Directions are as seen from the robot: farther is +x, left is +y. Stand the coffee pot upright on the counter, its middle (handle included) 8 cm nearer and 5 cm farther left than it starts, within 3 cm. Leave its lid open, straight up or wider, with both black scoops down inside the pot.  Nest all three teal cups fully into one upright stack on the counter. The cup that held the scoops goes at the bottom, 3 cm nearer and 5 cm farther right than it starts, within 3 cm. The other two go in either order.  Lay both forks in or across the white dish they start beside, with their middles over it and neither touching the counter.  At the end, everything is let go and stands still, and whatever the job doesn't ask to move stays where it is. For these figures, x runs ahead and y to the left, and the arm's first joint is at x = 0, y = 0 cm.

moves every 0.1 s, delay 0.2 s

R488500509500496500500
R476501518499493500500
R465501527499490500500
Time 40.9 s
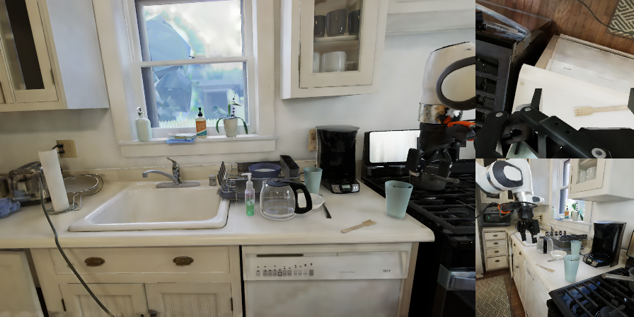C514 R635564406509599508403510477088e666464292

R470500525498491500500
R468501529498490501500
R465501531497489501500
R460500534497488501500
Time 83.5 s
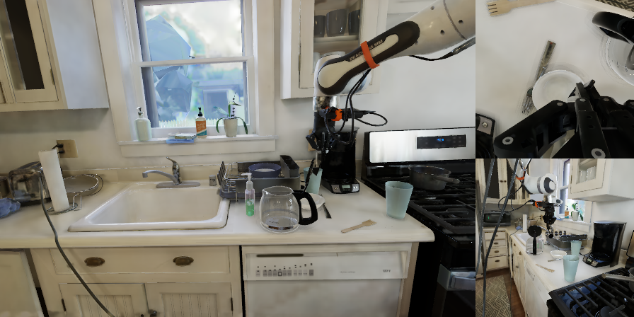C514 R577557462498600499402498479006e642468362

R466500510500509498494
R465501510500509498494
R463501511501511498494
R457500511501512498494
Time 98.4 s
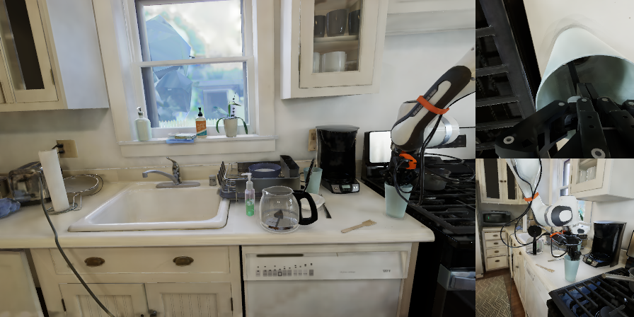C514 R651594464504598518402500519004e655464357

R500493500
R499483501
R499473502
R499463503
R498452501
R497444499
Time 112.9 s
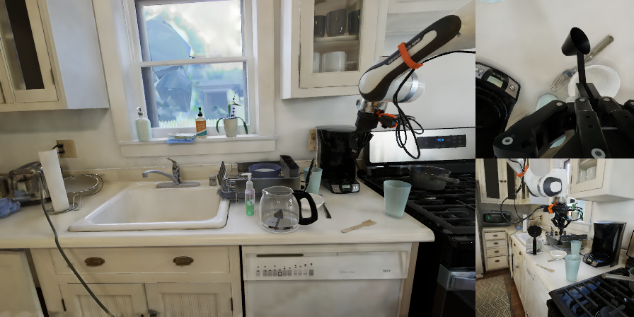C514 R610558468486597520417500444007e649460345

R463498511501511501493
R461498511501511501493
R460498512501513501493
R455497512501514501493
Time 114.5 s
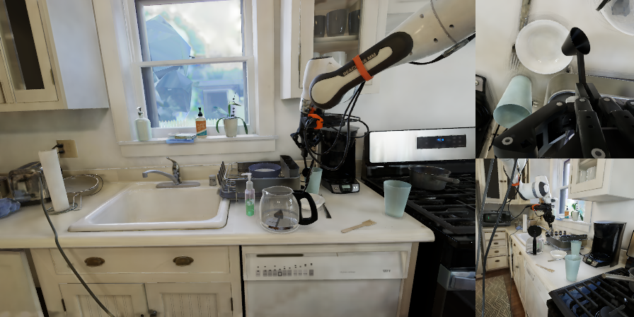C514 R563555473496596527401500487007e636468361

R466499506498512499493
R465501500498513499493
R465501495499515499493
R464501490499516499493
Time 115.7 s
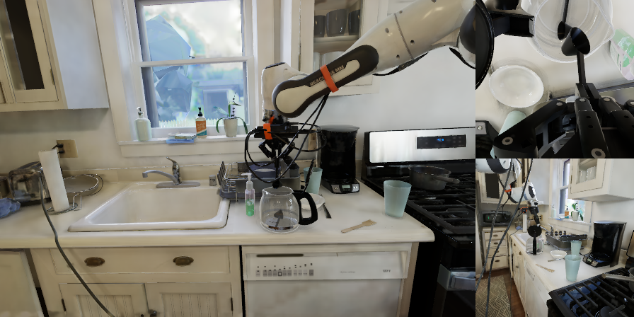C514 R536562460507597525403500525007e621477365

R502538487
R501530485
R500518489
R501514490
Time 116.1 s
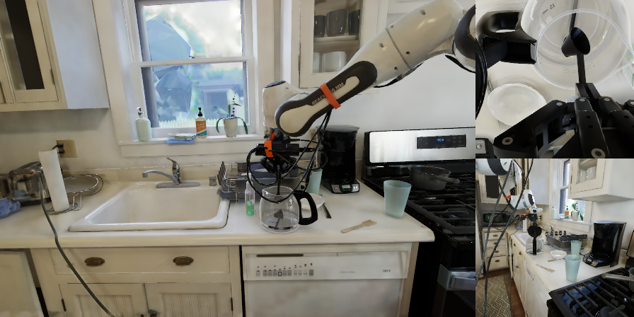C514 R537576457508597524403501526007e620478366

R501511492
R502511492
R502511493
R502510493
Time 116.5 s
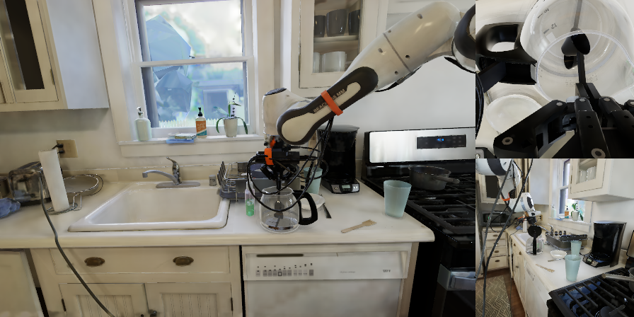C514 R537581454508597524403501526007e619478366

R502509494
R501508494
R501508494
R501506495
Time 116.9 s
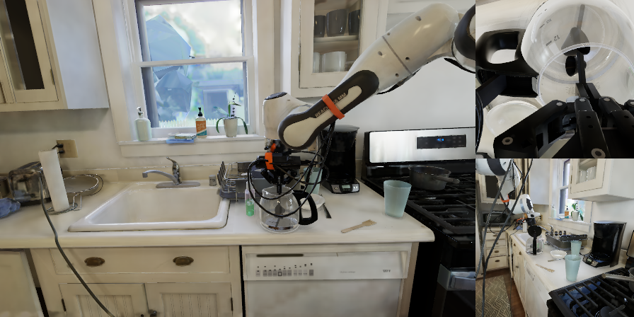C514 R537584452508597524403501526007e619478366

R501504497
R501502498
hold
hold
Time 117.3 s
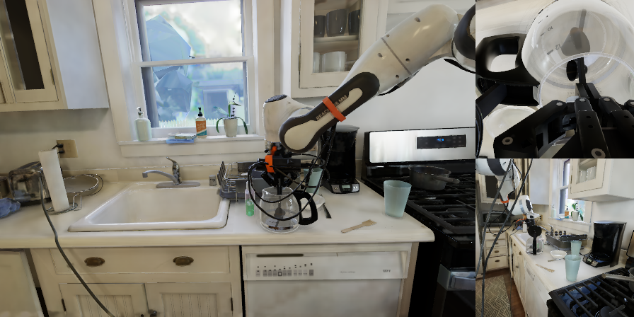C514 R537585451508597524403501526007e619478366

hold
hold
R502499499
R502498499
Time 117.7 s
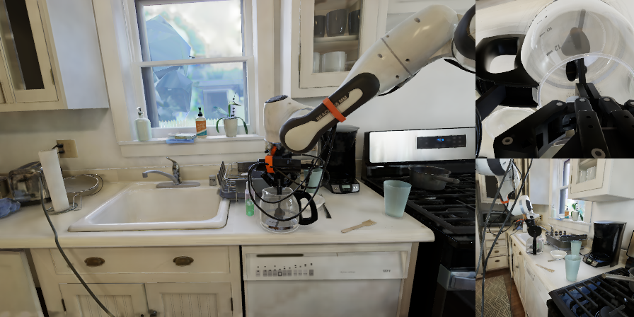C514 R537586451507597524403501526007e619478366

R502498499
R501497499
R501497499
R501498499
hold
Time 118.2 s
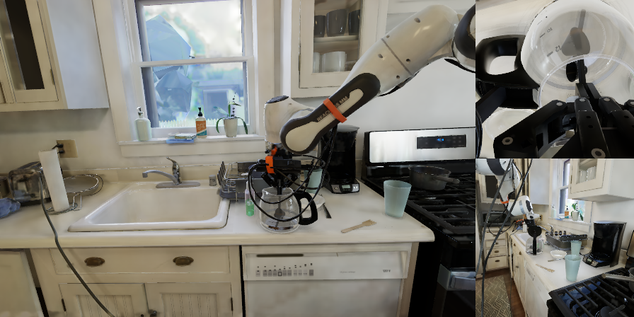C514 R537586451507597524404500526007e619478366

hold
hold
hold
hold
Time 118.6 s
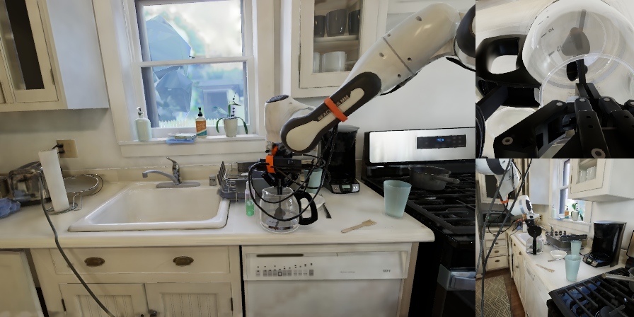C514 R537585451507597525404500526007e620478365

R500500500500500500514
R500500500500500500513
R500500500500500500513
hold
hold
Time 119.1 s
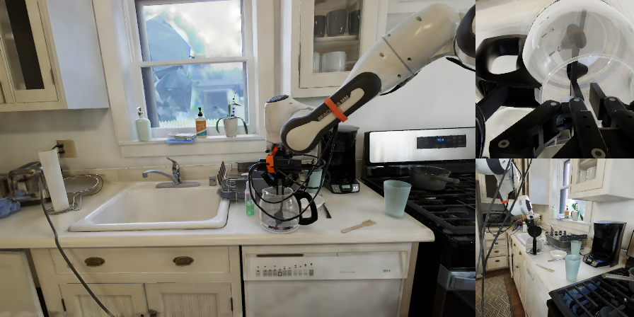C514 R537585451507597525404500526018e620478365

hold
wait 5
R500485500
R500471500
R504454508
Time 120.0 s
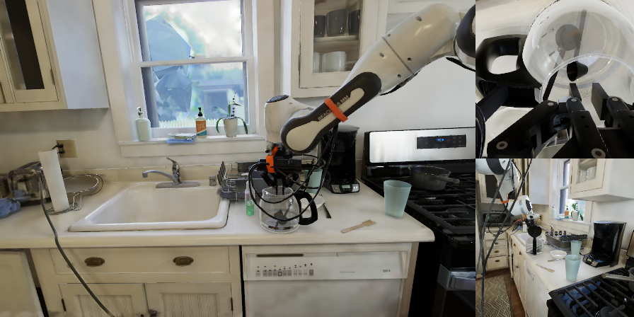C514 R537585451507597525404500526020e620477365

R508443515
R515453525
R520469533496499499500
R524485538495499499500
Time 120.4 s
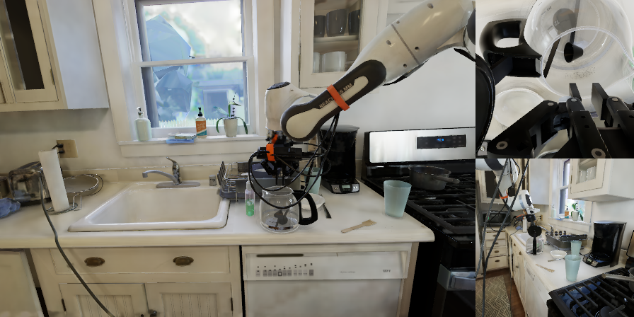C514 R538573454507596528404499527020e622475363

R518496530495499499500
R520502527494499499500
R522505525493498499500
R527505526492498500500
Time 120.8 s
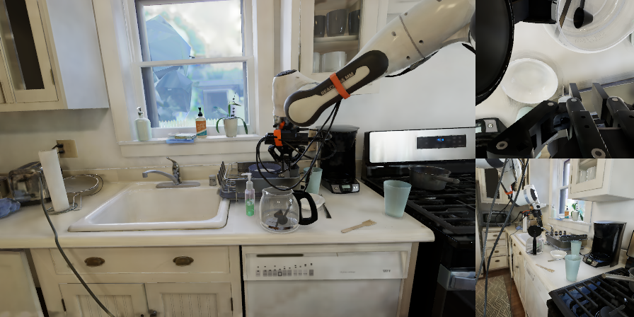C514 R546565465507595529404499528020e625474364

R521505522492498500500
R525505520492498500500
R527506519492498500500
R532507519491498500500
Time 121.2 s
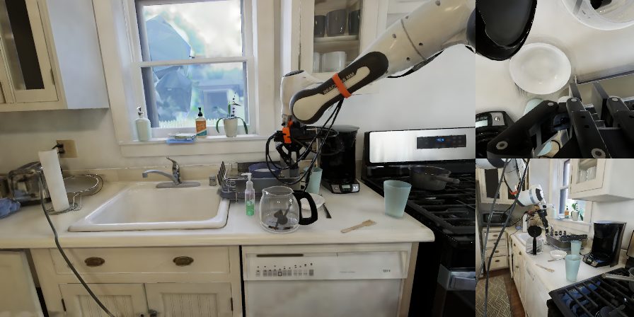C514 R555566472508596526404501528020e627474366

R526506515492498500500
R529506513492498500500
R531506510492498500500
R537507508491498500500
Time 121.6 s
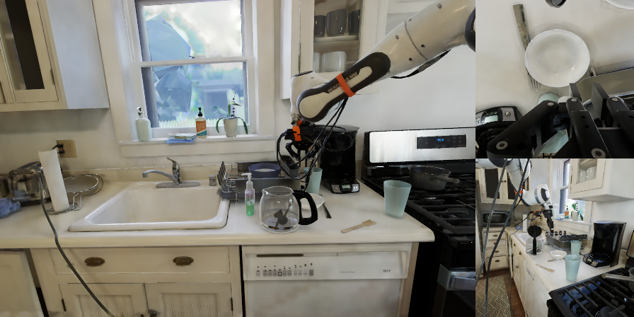C514 R566566477509597523404503527020e630475368

R530506505492498501500
R533506499492497501500
R536505493492497501500
R541505489492497501500
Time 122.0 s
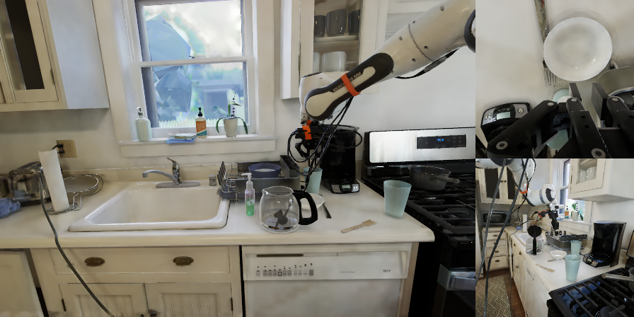C514 R576567481510598519404504527020e633474370

R534502489493498501500
R535501486493498501506
R536501483493497501506
R541502481493497501500
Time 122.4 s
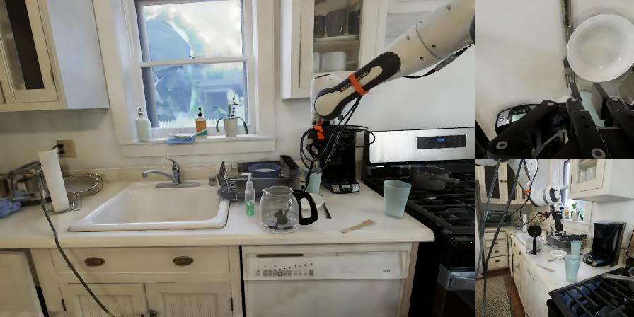C514 R588569481511598515404506526021e636473369

R534501483494497502500
R535501483494498502500
R536501483494498502500
R540502483494497502500
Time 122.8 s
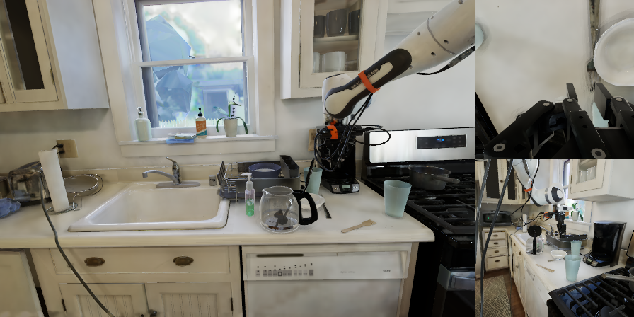C514 R600570478512599511404509526027e640470366

R531501486495497502500
R533501486495497502510
R534501485495497503510
R538502484495497503507
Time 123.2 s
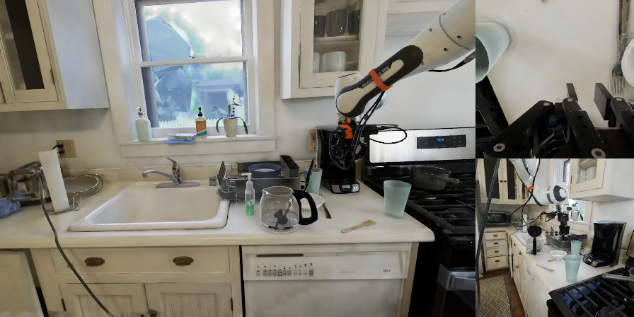C514 R612570475513599507404510525028e644468363

R531501487496498503500
R532501487496498503500
R531501488496497503500
R532501488496497503500
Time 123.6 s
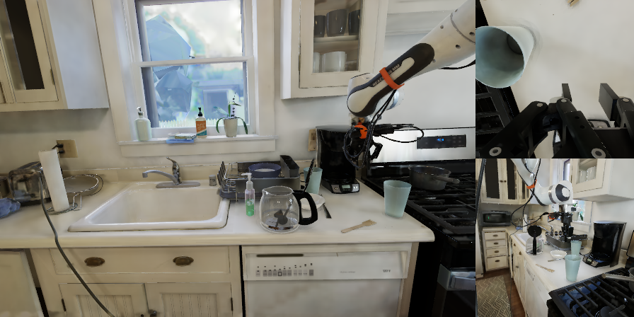C514 R624571472513599504404512524036e647466360

R530500489496497503500
R523504491496498503500
R516507492497498503500
R510509494497498503500
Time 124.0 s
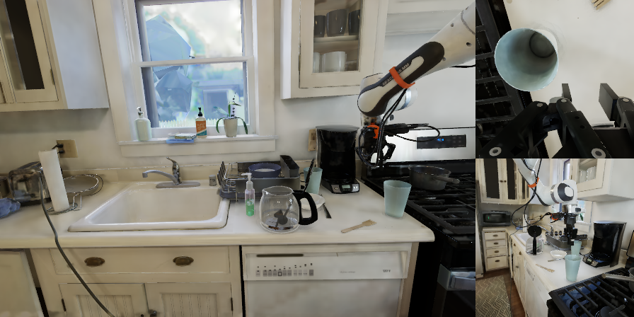C514 R635572469513599501404513523036e649464358

R506508495498497503500
R504507498499497503500
R503506499499498503500
R504505500499498503500
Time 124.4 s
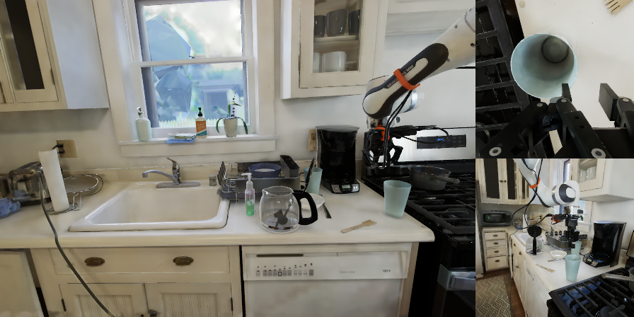C514 R640575467514599498404514523036e650464358

R504505501499498503500
R504505501499498503500
R501504502500498504500
R499503503500498504500
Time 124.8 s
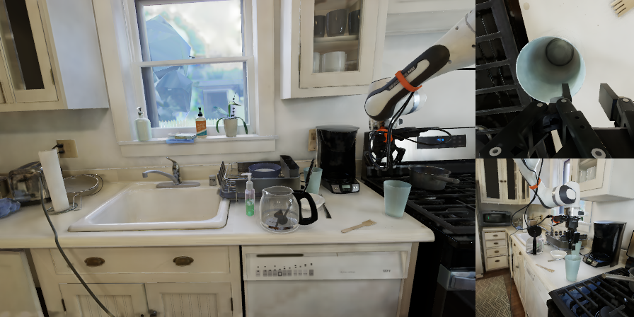C514 R642576466514599497404514523036e650464358

R497502503500498504500
R496501503500498503500
R496500503500498503500
R496500503500498503500
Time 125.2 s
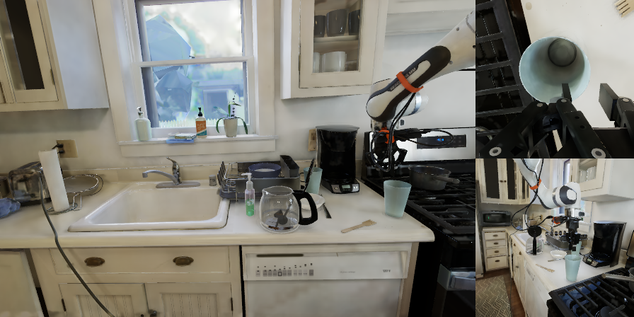C514 R643577465514599497404514523036e651464358

R497500503500498503500
R498500502
R498500502
R498500501
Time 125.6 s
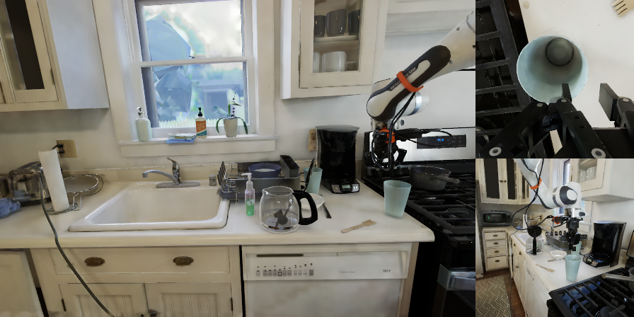C514 R642577466512599498403512521036e651464358

R498500501
hold
hold
hold
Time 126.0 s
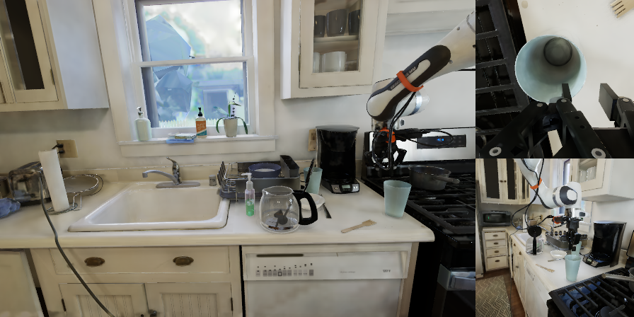C514 R642577466511599498403511521036e651464358

hold
R498508498
R496514495
R495519492
R495519492
R497518494499501499490
R498515496500501499490
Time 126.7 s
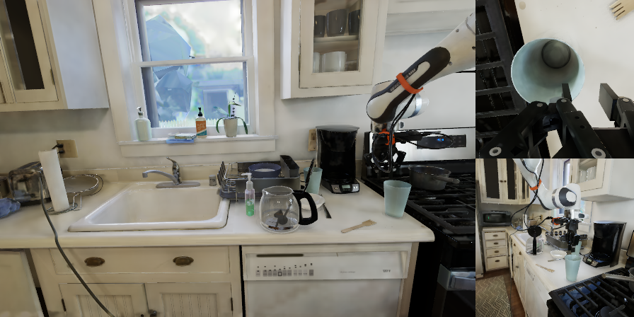C514 R641579465510599498403511520036e651464358

R499514498500502499493
R499514499
R500514499
R500514499
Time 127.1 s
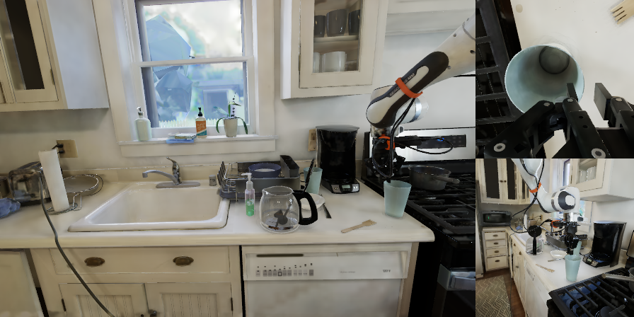C514 R640583464510599497402510519026e651465359

R500511499
R500508499
R501506499
R501504499
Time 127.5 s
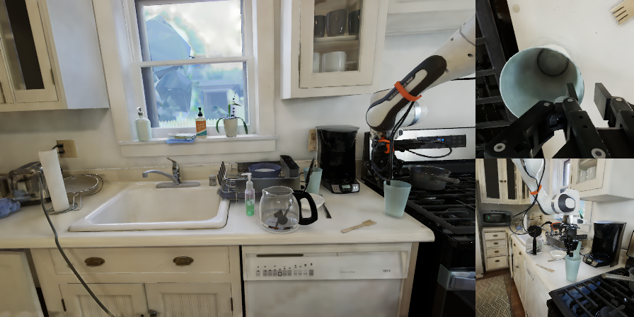C514 R640586464510599497402510520026e650466361

R501503499
R501502499
hold
hold
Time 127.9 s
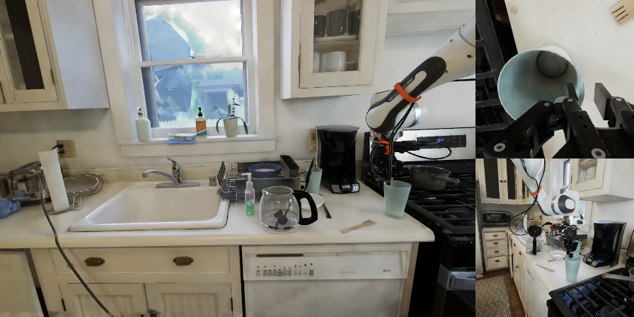C514 R640587464510599497403510521026e650466361

hold
hold
hold
hold
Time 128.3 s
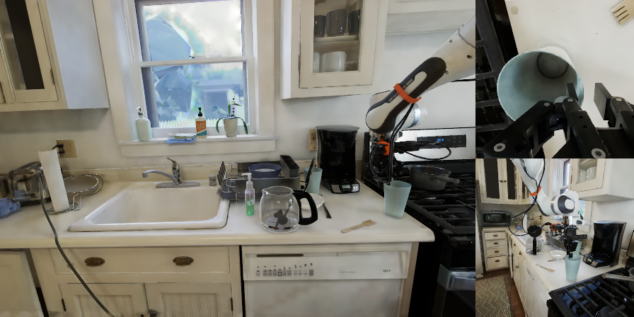C514 R640587464511599497403511521026e650466361

hold
hold
hold
R500500500500499500474
R500500500500500500474
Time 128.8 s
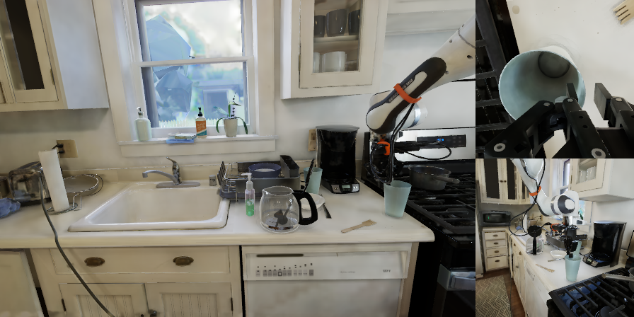C514 R640587464511599497403512521026e650466361

R500500500500500500477
R500500500500500500486
hold
hold
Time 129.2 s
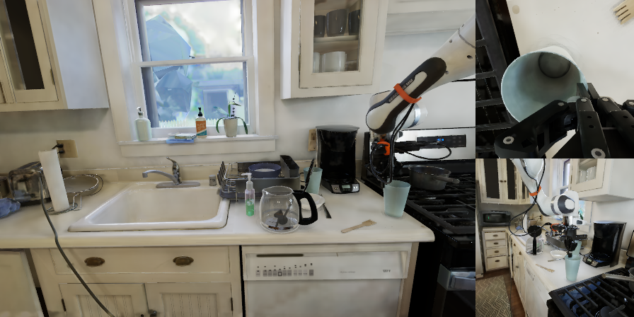C514 R640587464511599497403512521004e650466361

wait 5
R503491499
R507482498
R516481496
R523482495
R524485492
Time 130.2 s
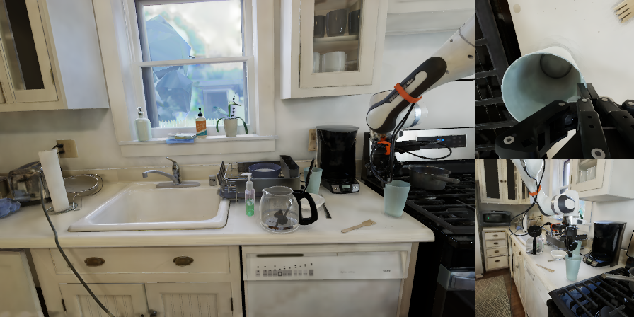C514 R641586464511599498403512522004e650466361

R522492490
R518496489
R514498489
R509500491
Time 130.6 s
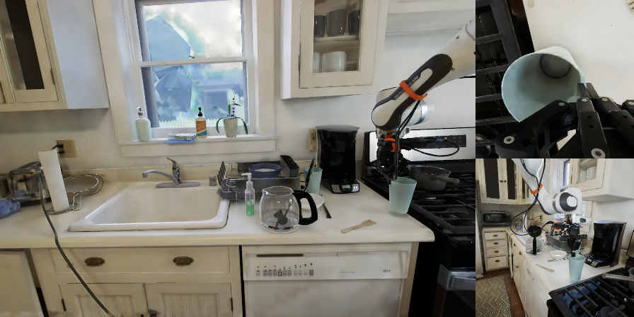C514 R647584464512599498403512523004e651465359

R506501493
R504501495
R503502497
R503504498
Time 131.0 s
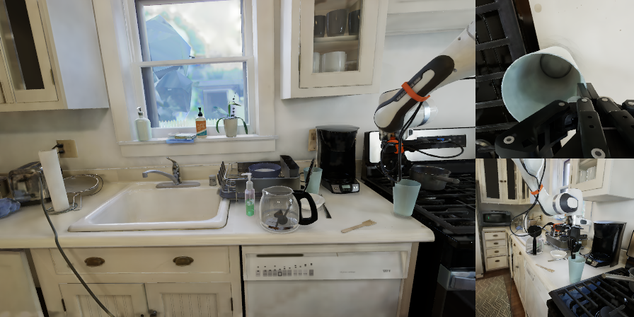C514 R649586463512599497403512523004e652465359

R503502499
R503501500
R503500500
R503500500
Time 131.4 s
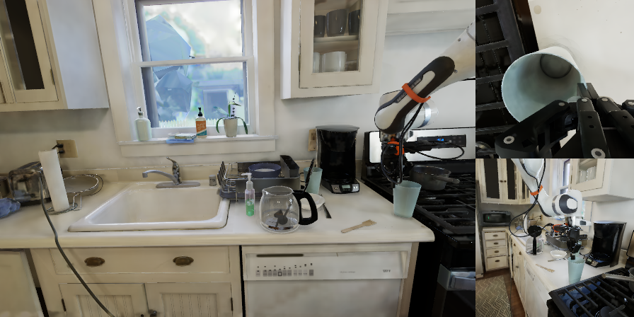C514 R649587462512599497403512522004e652465359

R503500500
R503500500
R503501500
R502501499
hold
R499501498
R499501498
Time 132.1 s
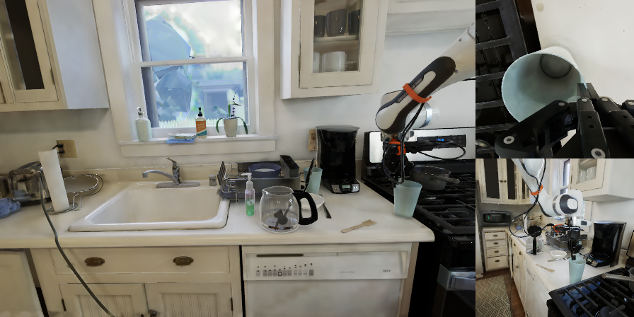C514 R650587462512599497403512521004e652465359

R499501498
R499501498
R499501498
R499501498
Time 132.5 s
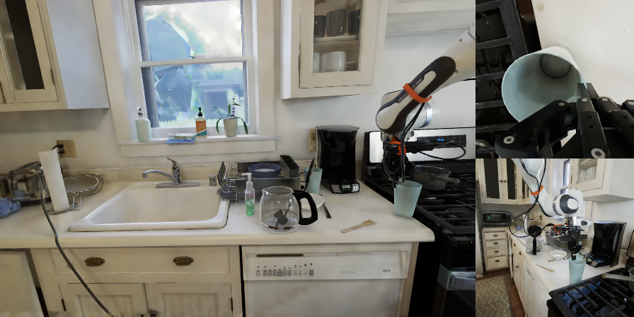C514 R650587462512599497403512521004e652465359

R499500498
R499500498500500500524
R499500498500500500524
R499500499500500500523
R499497503501500500514
R499494505501500500505
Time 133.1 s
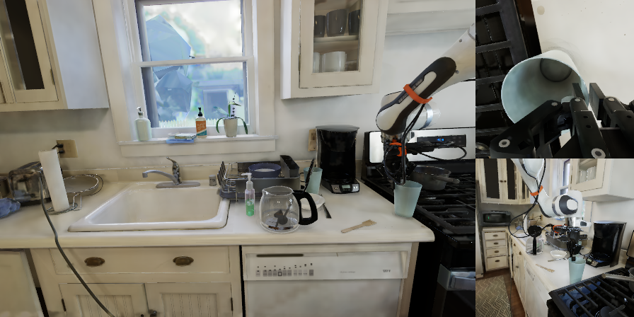C514 R650588461512599497403512521019e652465359

R500494504
R500495504
R500496503
R500498502
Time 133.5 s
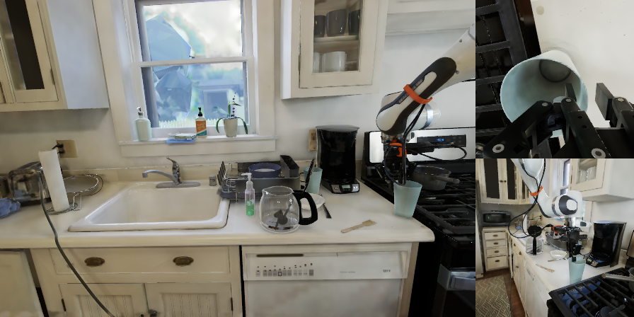C514 R650588461511599497403512521029e652465359

hold
hold
hold
R500478499
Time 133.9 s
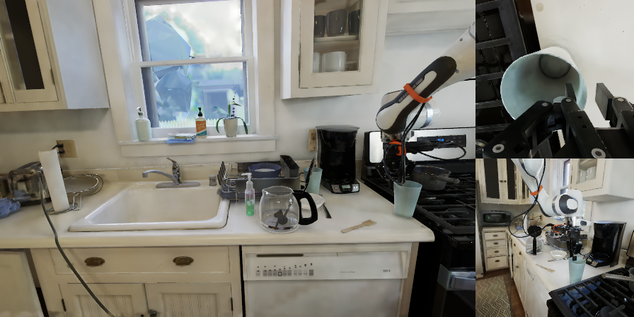C514 R650587462511599498403512521029e652464358

R500457499
R513451501
R525455501
R534467501
R543481503
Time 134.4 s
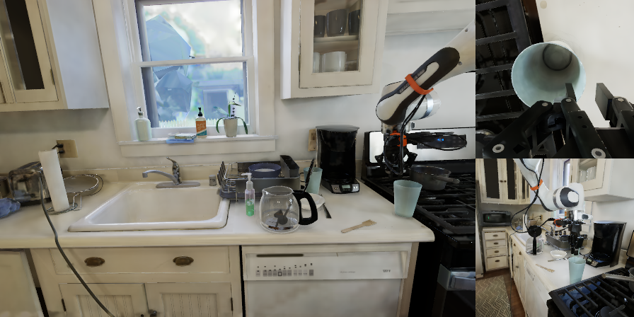C514 R651578464512599499403512521029e653463356

R546491505
R548496506
R536499505
R536500507498500501508
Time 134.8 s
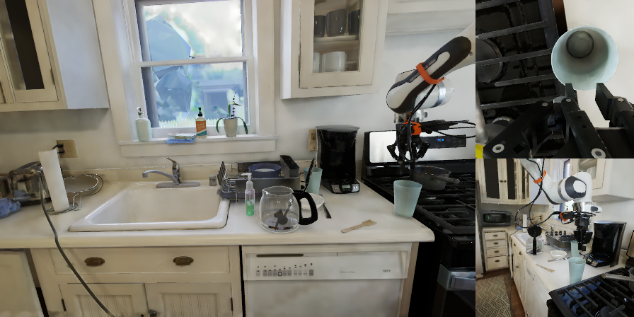C514 R664570465512599499403512521029e655462353

R537500509498500501508
R542500511498500500506
R536501510
R537501510
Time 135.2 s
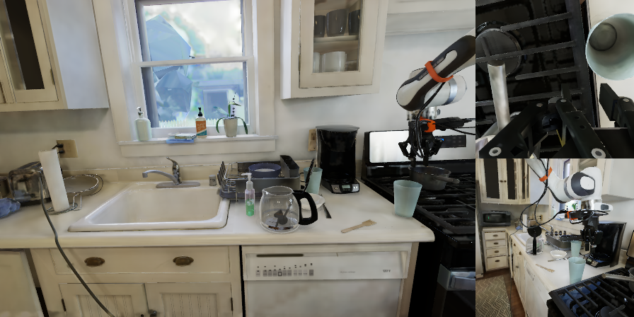C514 R675568466511599500403511521037e657462354

R538501511
R543501512
R536502510
R538502511
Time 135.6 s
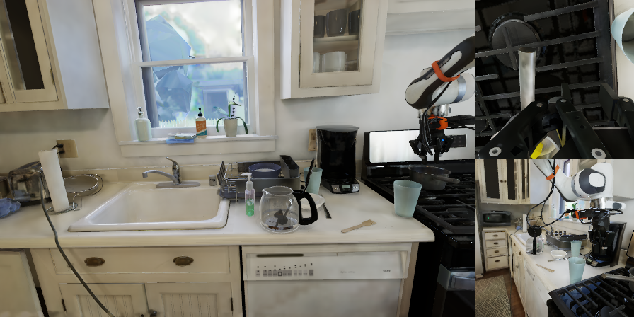C514 R687567468512599500403512521037e659463356

R539501512
R544500513
R537501511
R538502511
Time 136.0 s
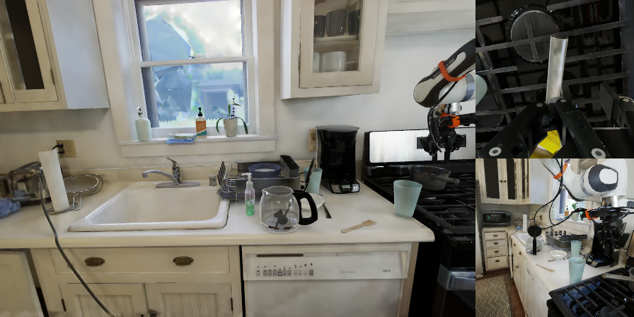C514 R699566471512599500403512521037e662465359

R540502512
R544501513
R537502512
R539502513
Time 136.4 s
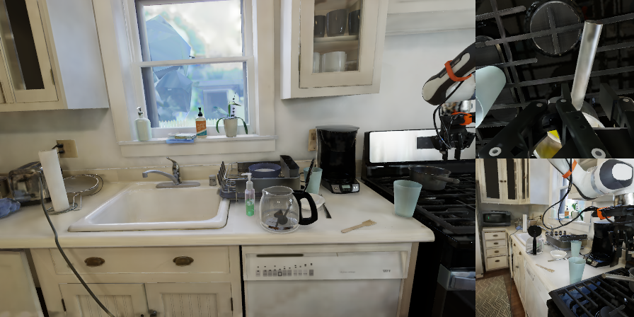C514 R710565473512599500403512521037e665467363

R540502513
R545502514
R538503512
R540503513
